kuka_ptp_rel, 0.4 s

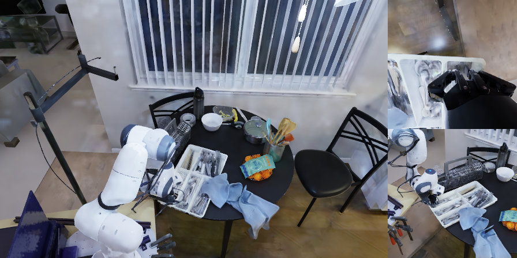R joints 56 49 4 -133 -5 183 3, 398 -205 16, 3 5 -100, 47 88 6, 23. Camera -482 -216 1399, 72 -12 -68, -17 -99 0

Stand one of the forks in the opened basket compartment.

PTP_REL {A1 -0.03, A2 0.05, A3 0.00, A4 0.07, A5 0.03, A6 0.10, A7 0.10}
GRIP(0.0)
